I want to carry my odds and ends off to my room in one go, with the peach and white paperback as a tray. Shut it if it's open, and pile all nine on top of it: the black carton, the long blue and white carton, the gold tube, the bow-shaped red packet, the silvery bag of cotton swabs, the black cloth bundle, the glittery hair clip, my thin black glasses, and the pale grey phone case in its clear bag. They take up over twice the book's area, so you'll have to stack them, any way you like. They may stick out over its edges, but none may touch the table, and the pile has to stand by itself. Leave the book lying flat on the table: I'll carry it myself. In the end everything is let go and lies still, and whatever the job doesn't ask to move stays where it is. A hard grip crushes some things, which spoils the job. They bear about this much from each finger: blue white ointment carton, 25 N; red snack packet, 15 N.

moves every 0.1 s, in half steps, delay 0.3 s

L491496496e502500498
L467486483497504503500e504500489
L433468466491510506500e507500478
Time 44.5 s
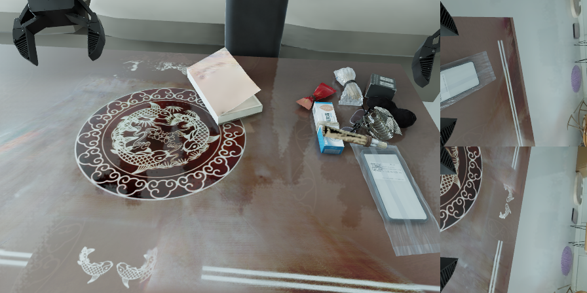C549 R432582363514558420402500482095e457543489 L597584343469558425407499538095e598546471

L401456455490514509500e511500467
L370448452490518509500e513498456
L345444459492520508500e515496449
L326444474494524510500e516494445
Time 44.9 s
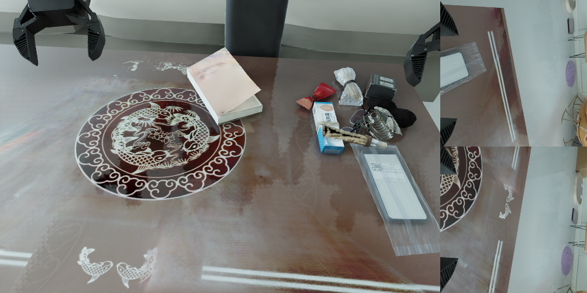C549 R432582363514558420402500482095e457543489 L585579338462554424410496542095e599545467

L314450495495528507500e519490440
L314464520498530502500e521486440
L322482547503530497500e523484439
L338502572506530492500e523480439
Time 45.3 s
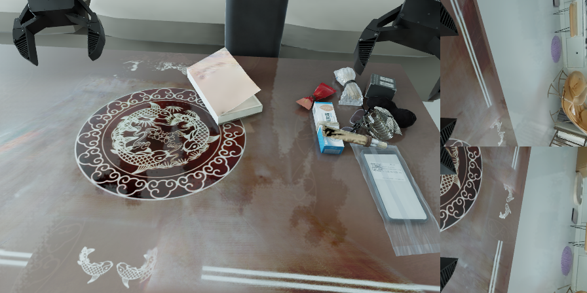C549 R432582363514558420402500482095e457543489 L551569332448547429417493556095e603544457

L359524594511532487500e526476441
L388548610514530480500e526474443
L422564616513528477500e525472449
L454578623514526472500e527472455
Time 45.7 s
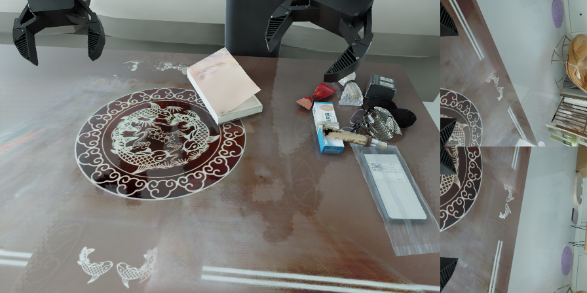C549 R432582363514558420402500482095e457543489 L517569346436554445431491571095e608540445

L488584620515522468500e526472459
L511582612513520468500e525472464
L531576600511518469500e524474470
L542568587510516471500e521476477
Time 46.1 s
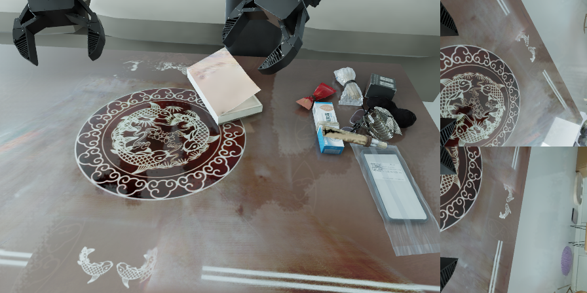C549 R432582363514558420402500482095e457543489 L507585371440571463442495582095e613535436

L542552566507512478500e518480481
L537538547504508483500e514486489
L523520528504504489500e506492492
L509506510e501496496
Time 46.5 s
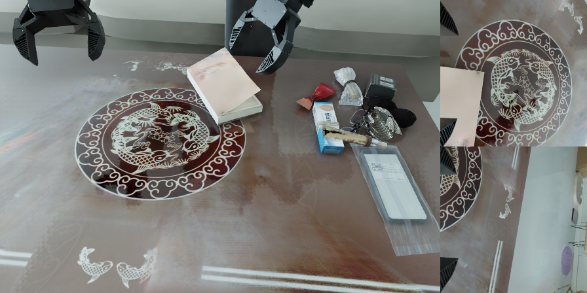C549 R432582363514558420402500482095e457543489 L514599389452584474451499587095e617530431

hold
hold
hold
hold
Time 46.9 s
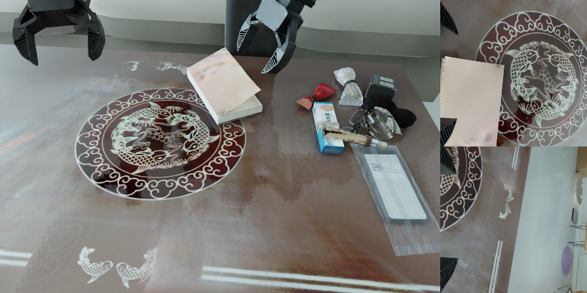C549 R432582363514558420402500482095e457543489 L517601393456587477452499588095e618529429

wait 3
L498502500500510502460
L498502498501518504460
L497500495501532506460
L495502495502544510460
L498502490500548510460
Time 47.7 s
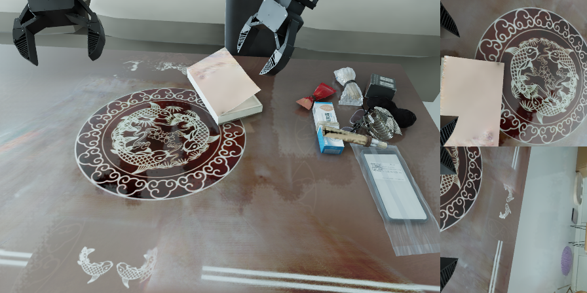C549 R432582363514558420402500482095e457543489 L517602393453586480458498591076e619526427

L498504492502550510460
L498504490502552510464
L500506490502552510479
L498506490502552510493
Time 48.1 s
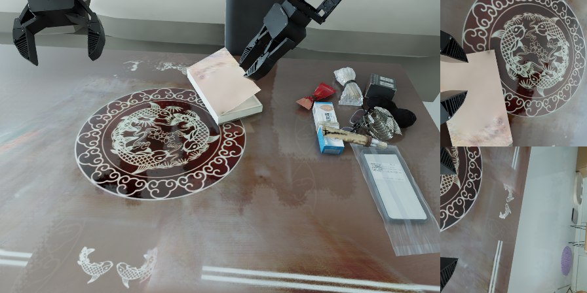C549 R432582363514558420402500482095e457543489 L515602393442582501493493600022e621519419

L494506491503552512500
L496506491503552512500
L498508490502552510500
L498506490502550510500
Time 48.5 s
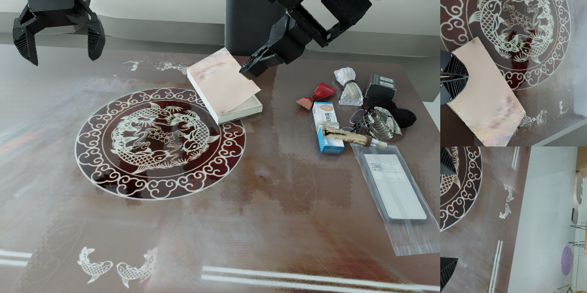C549 R432582363514558420402500482095e457543489 L514602392441576527533492594000e616515413

L498506490503550512500
L498508490505550511500
L498510490504550509500
L499504496493540506500
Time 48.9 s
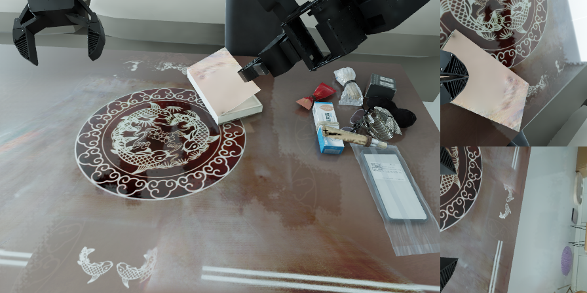C549 R432582363514558420402500482095e457543489 L514603392450570551568495573000e599517408

L503502505495526503500e385500516
Le449500512
L517512494496502493500
hold
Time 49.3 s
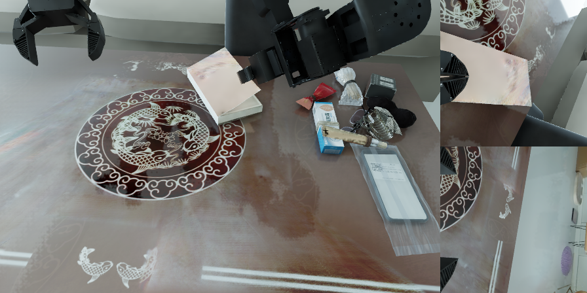C549 R432582363514558420402500482095e457543489 L512602392460567563585501553000e575519408

hold
hold
hold
hold
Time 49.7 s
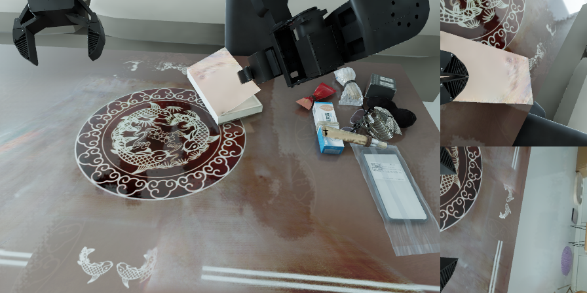C549 R432582363514558420402500482095e457543489 L514603391463569562585499552000e571518409

hold
hold
hold
hold
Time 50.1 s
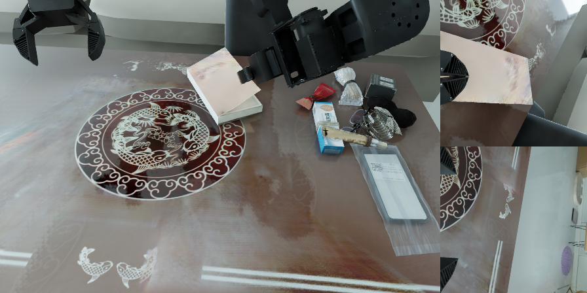C549 R432582363514558420402500482095e457543489 L514603391463569562585499552000e573518408

L500502500498492498500
L500504500497484497500
L511506504494476493500e627460465
L506506509494468493500
L505506511494460491500
L505508511492456492500
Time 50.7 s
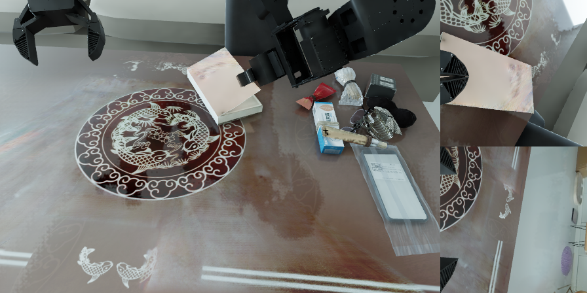C549 R432582363514558420402500482095e457543489 L514605390457572555577498563000e587514404

L503506512492456492500
L505508511494456491500
L503510512494460491500
L504512509494462493500
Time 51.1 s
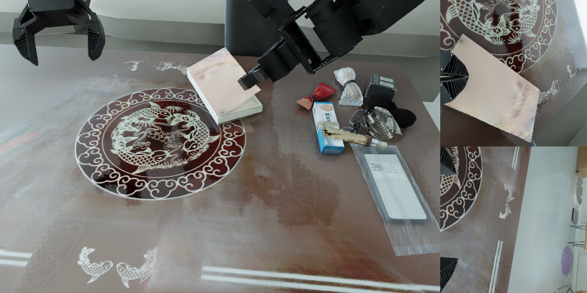C549 R432582363514558420402500482095e457543489 L514608390447578533551499586000e606508403

L505520513499480496500
L507526513
L507524505
L506520507
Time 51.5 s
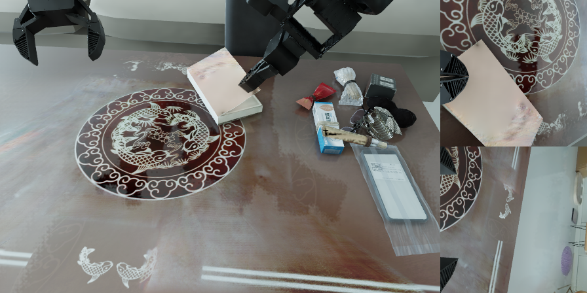C549 R432582363514558420402500482095e457543489 L515611391445582516529500596000e613508406

L503510505
L501504504
hold
hold
